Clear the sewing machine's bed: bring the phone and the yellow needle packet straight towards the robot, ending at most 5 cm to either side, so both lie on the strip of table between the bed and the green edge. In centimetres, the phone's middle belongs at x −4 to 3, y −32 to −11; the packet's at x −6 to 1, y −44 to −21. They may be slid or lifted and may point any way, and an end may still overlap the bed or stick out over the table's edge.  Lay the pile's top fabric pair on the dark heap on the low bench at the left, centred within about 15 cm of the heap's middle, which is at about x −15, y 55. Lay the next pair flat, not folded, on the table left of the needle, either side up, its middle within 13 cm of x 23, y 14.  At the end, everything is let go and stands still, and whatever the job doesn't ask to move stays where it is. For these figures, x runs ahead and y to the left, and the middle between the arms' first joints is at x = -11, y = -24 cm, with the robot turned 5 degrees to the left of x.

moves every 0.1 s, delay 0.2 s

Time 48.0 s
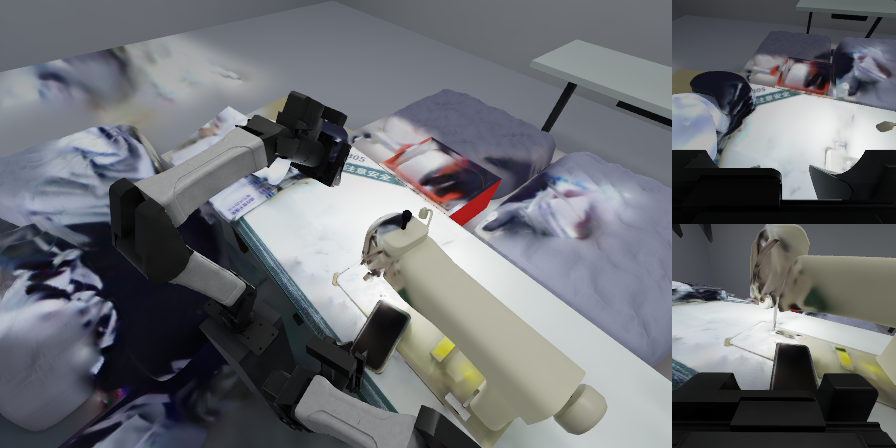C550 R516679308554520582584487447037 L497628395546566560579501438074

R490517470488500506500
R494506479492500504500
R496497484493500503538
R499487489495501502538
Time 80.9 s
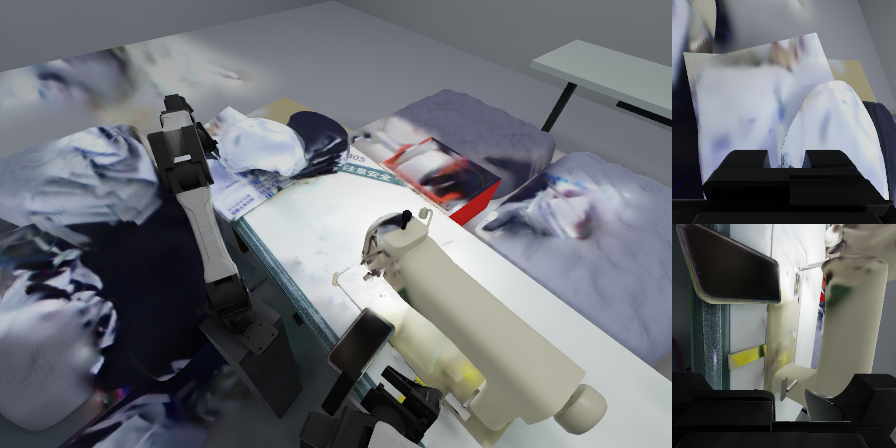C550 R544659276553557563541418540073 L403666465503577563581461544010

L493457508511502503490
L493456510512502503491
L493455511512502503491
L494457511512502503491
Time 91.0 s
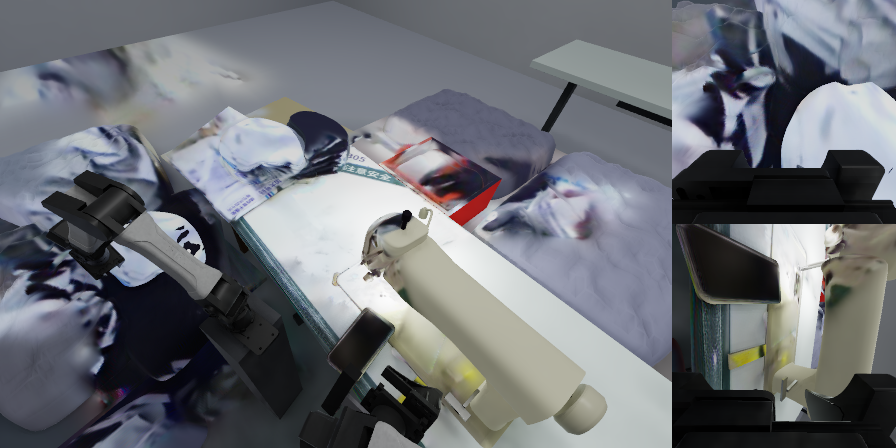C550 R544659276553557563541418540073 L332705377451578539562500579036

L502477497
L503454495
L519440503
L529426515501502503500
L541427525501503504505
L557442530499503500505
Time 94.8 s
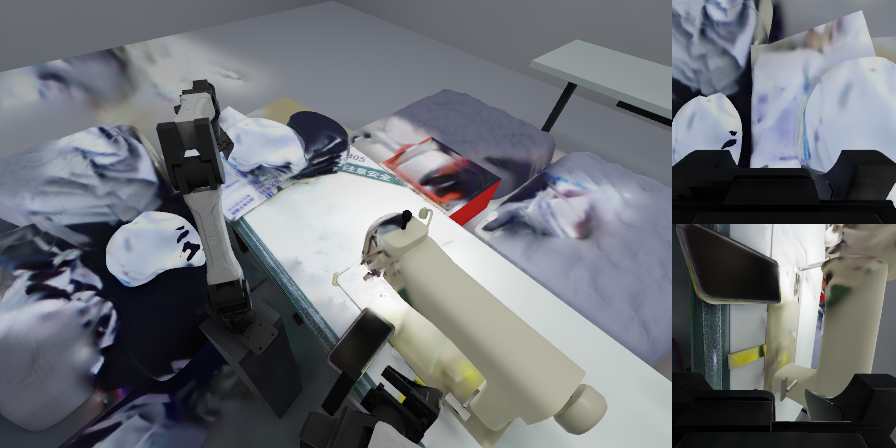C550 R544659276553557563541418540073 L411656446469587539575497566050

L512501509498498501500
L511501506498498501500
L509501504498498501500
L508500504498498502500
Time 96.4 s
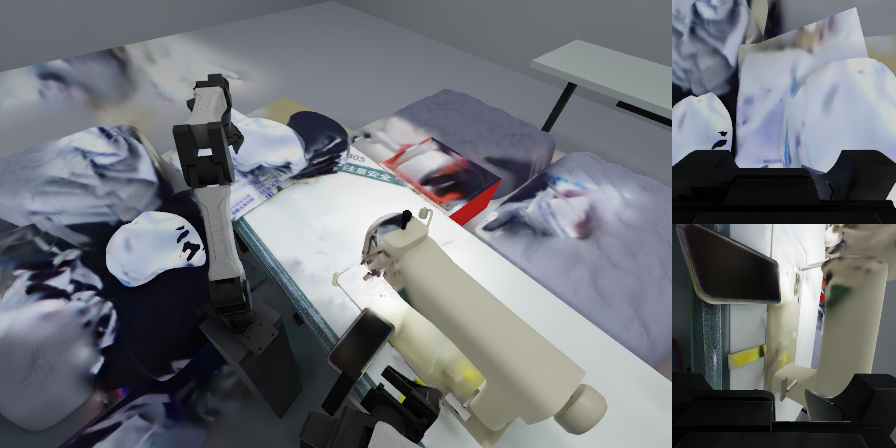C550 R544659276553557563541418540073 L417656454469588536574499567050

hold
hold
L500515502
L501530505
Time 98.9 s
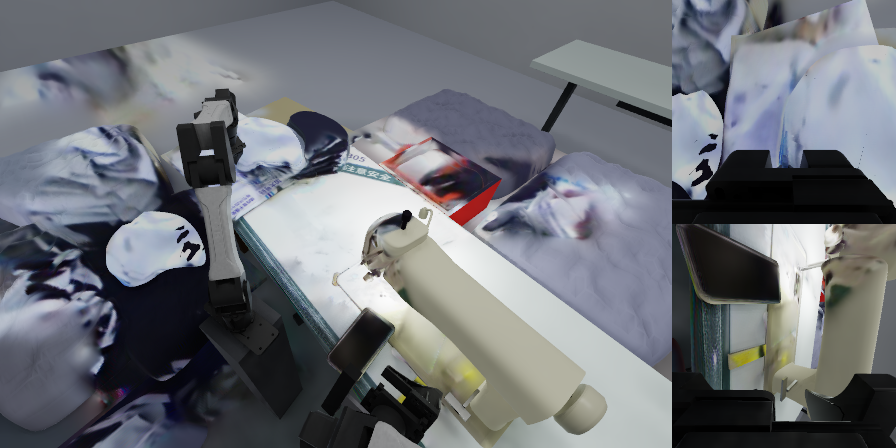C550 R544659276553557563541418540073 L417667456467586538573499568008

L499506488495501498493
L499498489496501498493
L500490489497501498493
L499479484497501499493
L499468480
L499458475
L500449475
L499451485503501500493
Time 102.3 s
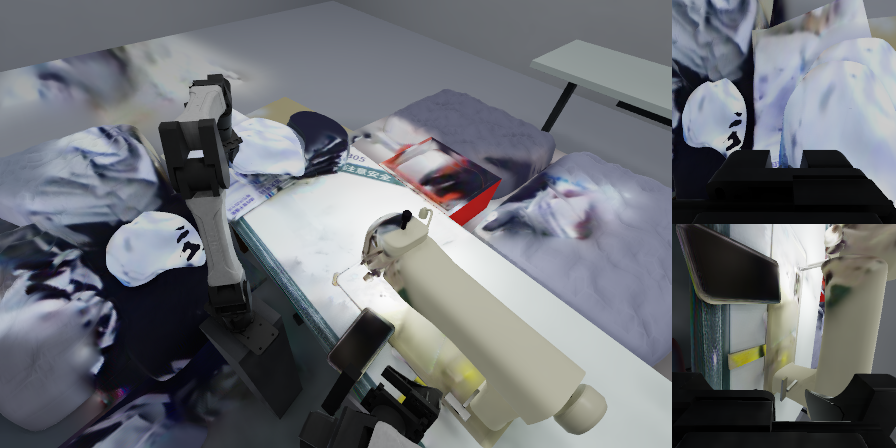C550 R544659276553557563541418540073 L424648434470589534576500566007

L531495454496497499493
L525490462499497500493
L524486465501496501493
L524488465502495501493
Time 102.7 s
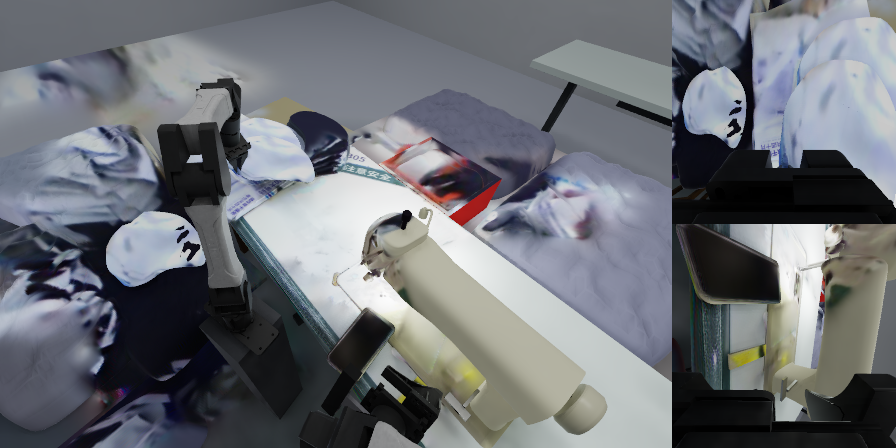C550 R544659276553557563541418540073 L432648426472591531576501565007

L528492460501496501493
L523492468501496501493
L522492469501496501493
L522493467501495501493
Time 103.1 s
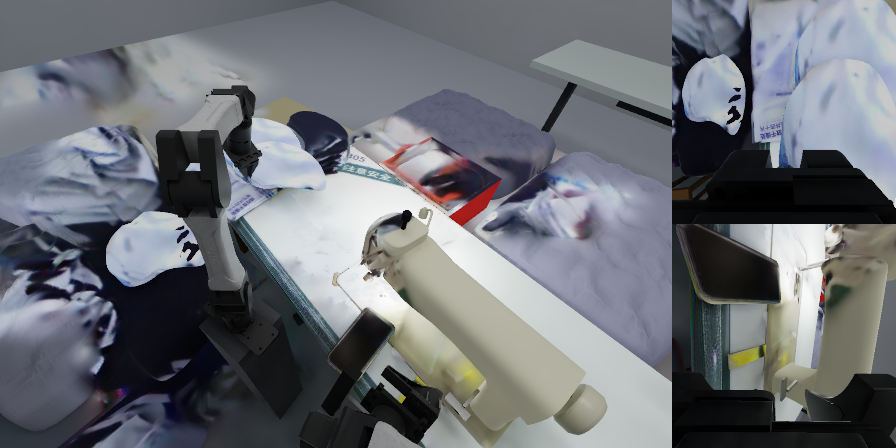C550 R544659276553557563541418540073 L441649417473592530576501564007

L527496460500496501493
L521494467500496501493
L520493467501495501493
L519495465501494501493
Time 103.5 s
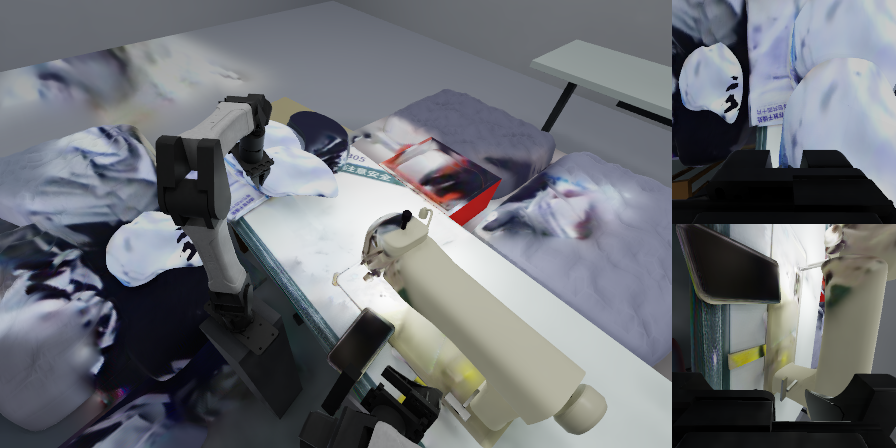C550 R544659276553557563541418540073 L450650409474592530577501564007

L524497458500495501493
L518495465500496501493
L517495467500495501493
L518497466500494501493
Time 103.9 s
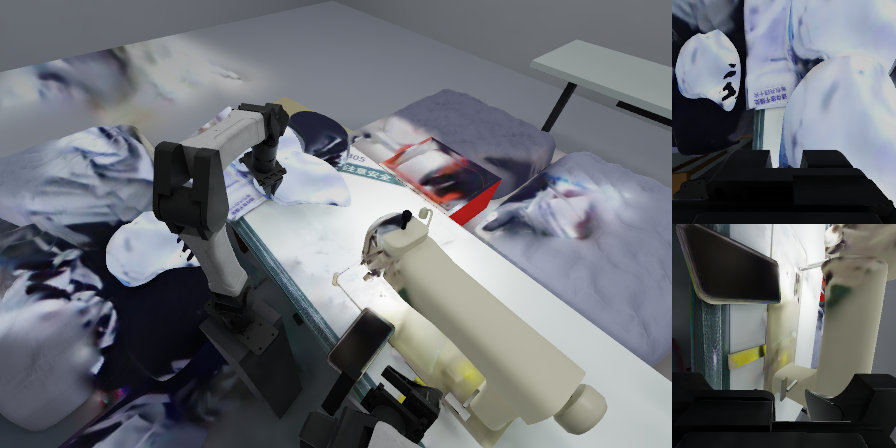C550 R544659276553557563541418540073 L459651401475592529577501564007

L523499460500495502493
L517497465500496501493
L514497467501495501493
L515498466501494501493
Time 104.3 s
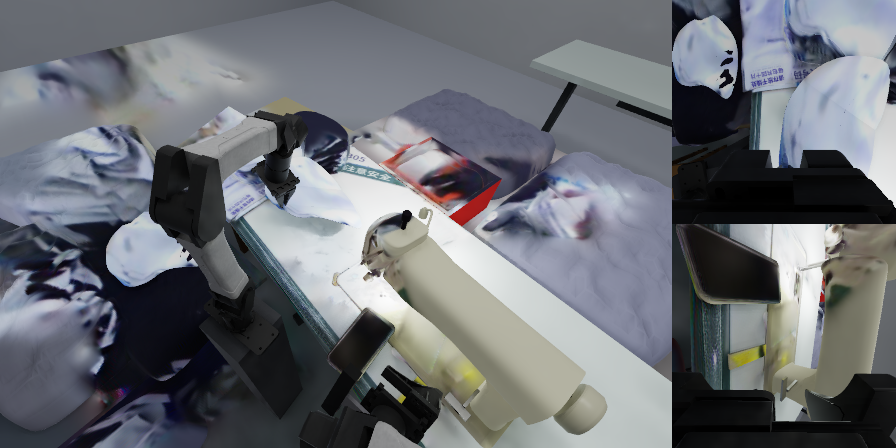C550 R544659276553557563541418540073 L468653393476593528577501563007

L520500461500494501493
L515498468500495501493
L510504470501494501493
L509510470501494501493
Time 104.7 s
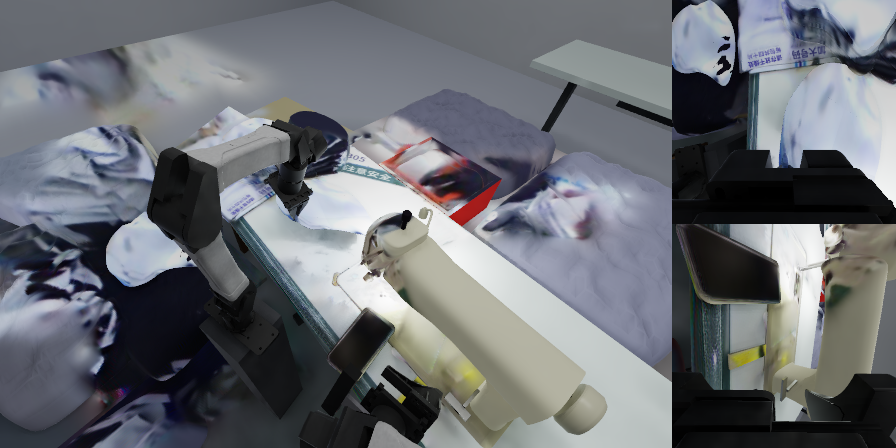C550 R544659276553557563541418540073 L476654384477593527578501563007

L511513468501495501493
L511518473501495500493
L509523479503494498493
L505528485503494497493
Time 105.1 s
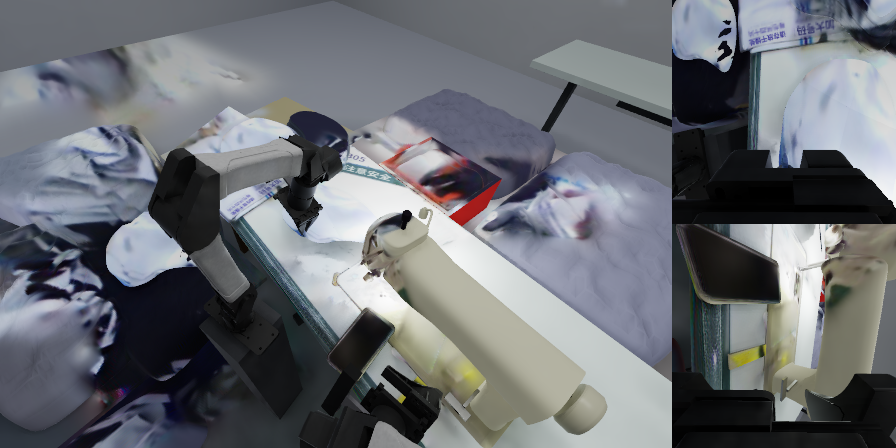C550 R544659276553557563541418540073 L481660375475594524577505564007

L506527491504496496493
L507521497504496495493
L509511500505497494493
L509509500504497495493
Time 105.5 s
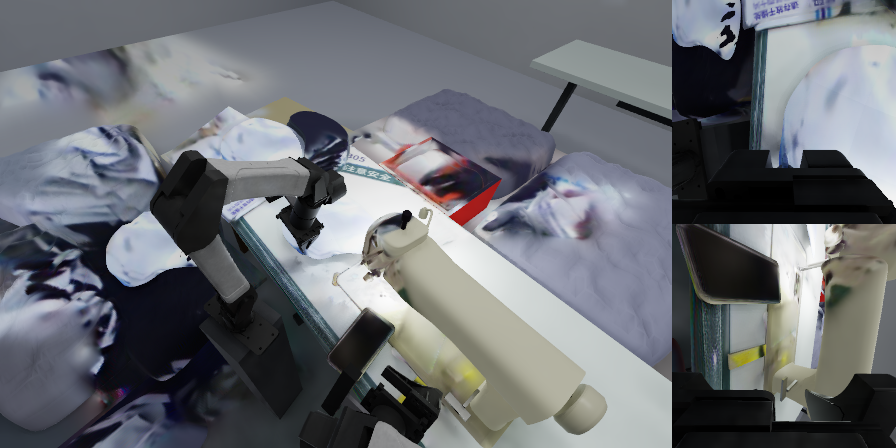C550 R544659276553557563541418540073 L481670369472594521575508566007

L509509499503498496493
L507510497503498496493
L505510496502499497493
L505509496501499498493
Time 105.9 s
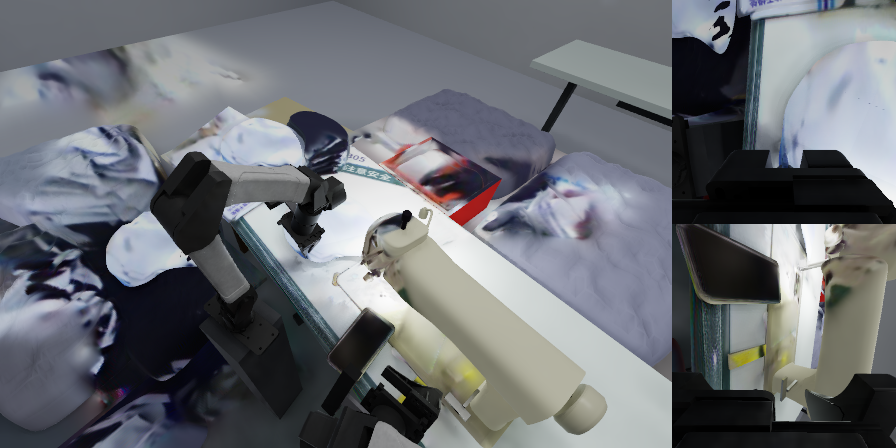C550 R544659276553557563541418540073 L482674369474594523575504567007

L505508497
L505508497
L504509496
L503506496
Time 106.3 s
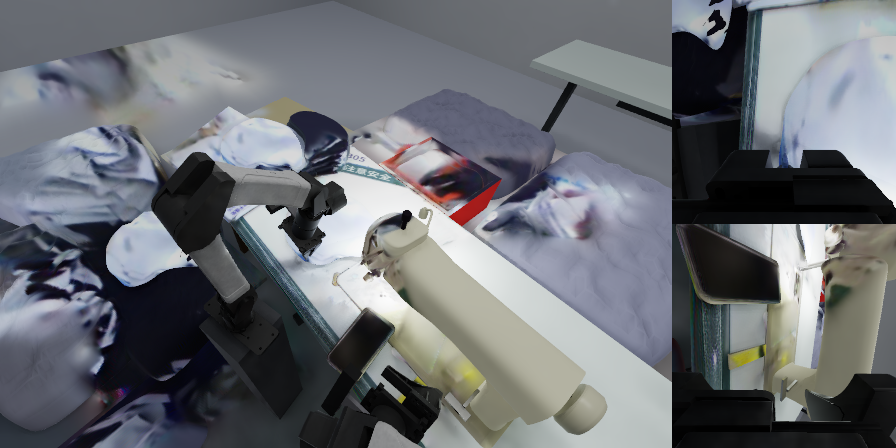C550 R544659276553557563541418540073 L482677368475594524575503566007

L503503496
L503501497
L502501497
L502501497
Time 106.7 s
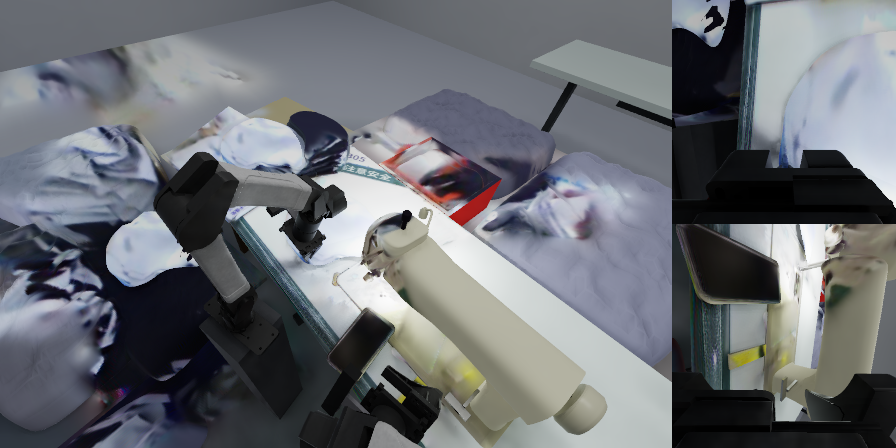C550 R544659276553557563541418540073 L483679368475594524575503566007

L502500496
L501500497
L501499498
hold
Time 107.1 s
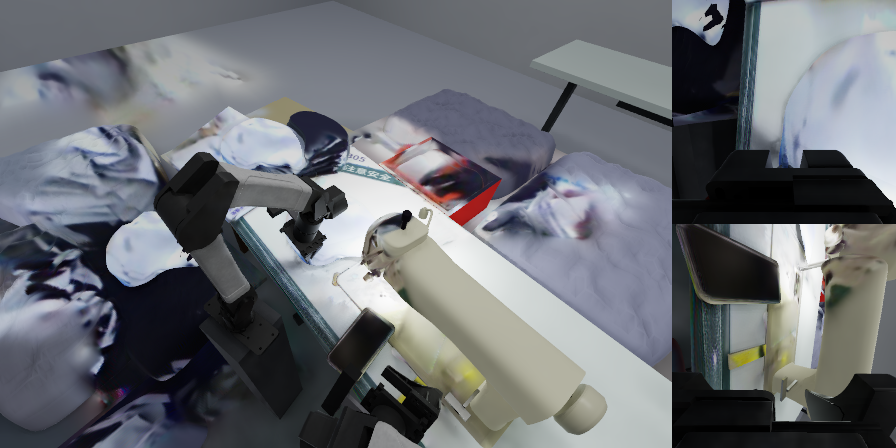C550 R544659276553557563541418540073 L483679368475594524574502567007

hold
hold
hold
L499499499500500499533
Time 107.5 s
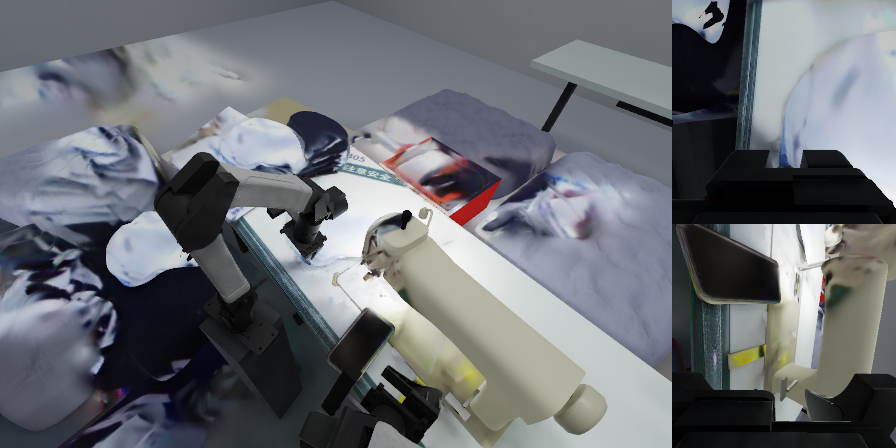C550 R544659276553557563541418540073 L483679368476594524574502567007

L499499500500500499533
L499499500500500499529
L500498501501500499507
L500498501
L500498501
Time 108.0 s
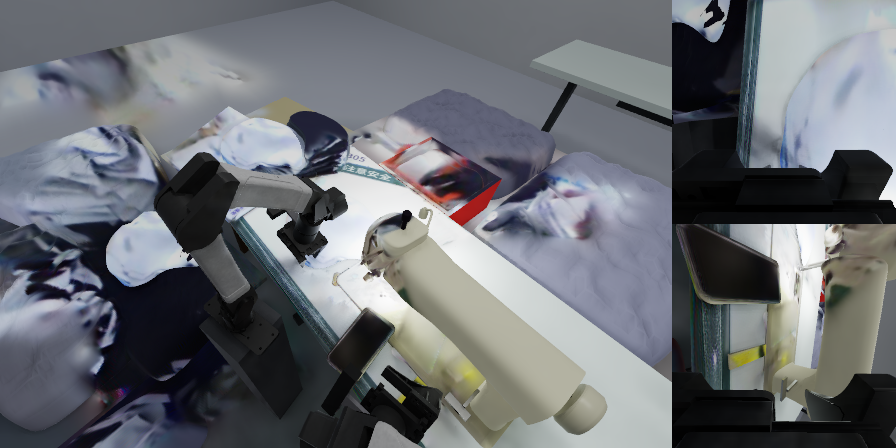C550 R544659276553557563541418540073 L483679367476594523574503567041

hold
hold
L497484498
L494467495
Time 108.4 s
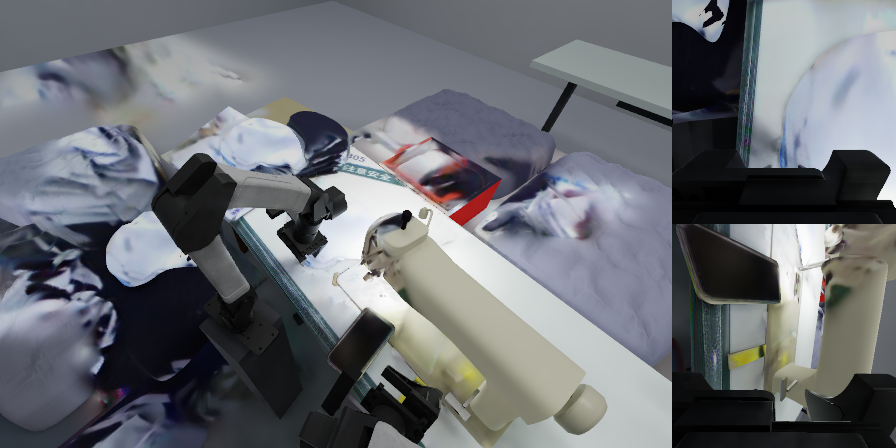C550 R544659276553557563541418540073 L483679367476594524574501567040

L492452493500500501514
L492443492499500501514
L491442491498500502527
L488444488497500504517
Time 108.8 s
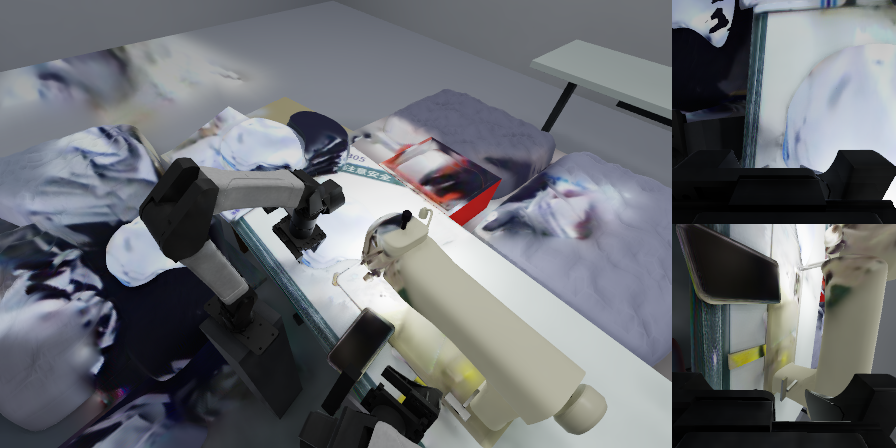C550 R544659276553557563541418540073 L483670367478594526574499567052

L488462488496500505510
L489478489496500505500
L491492491496500504500
L494495494498500503500
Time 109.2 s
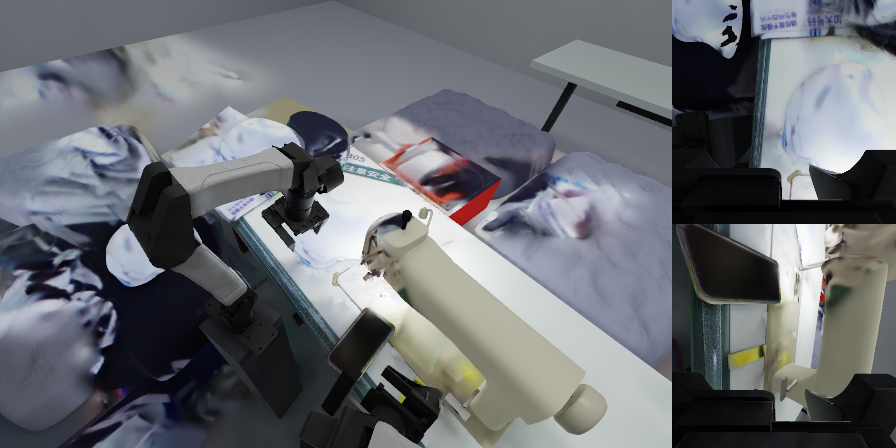C550 R544659276553557563541418540073 L482655366479594526574497567074

L498495497
L499495498
L500495499
L501495500
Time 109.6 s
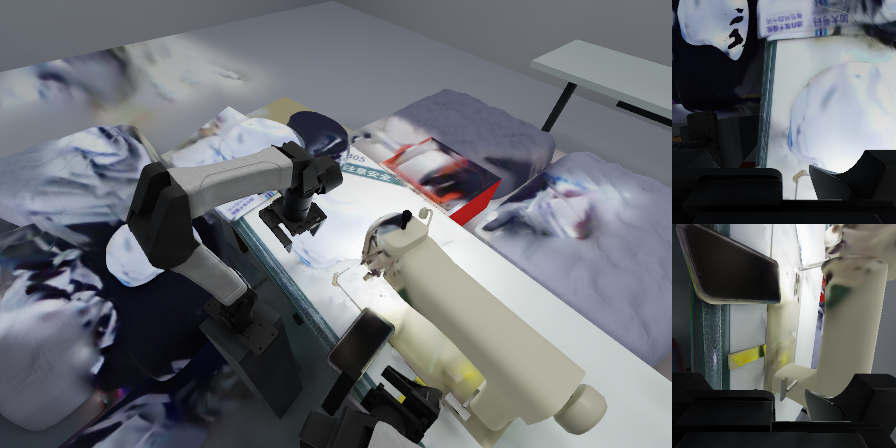C550 R544659276553557563541418540073 L480655364477594524574501567074

L502496501
L501498501
hold
hold
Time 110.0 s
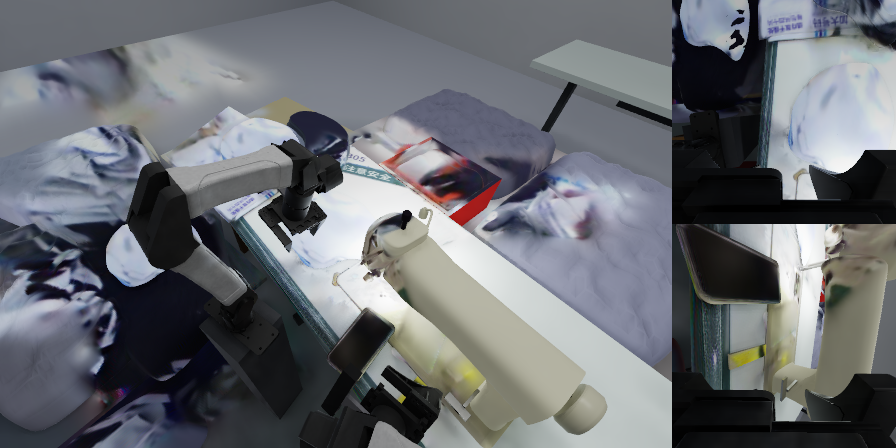C550 R544659276553557563541418540073 L480654364477594524574501567074

hold
hold
hold
hold
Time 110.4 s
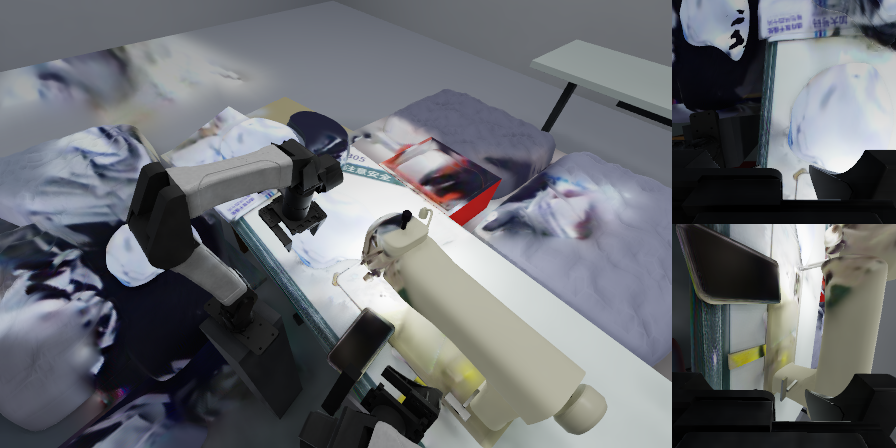C550 R544659276553557563541418540073 L480654364477594524574501567074

hold
hold
hold
hold
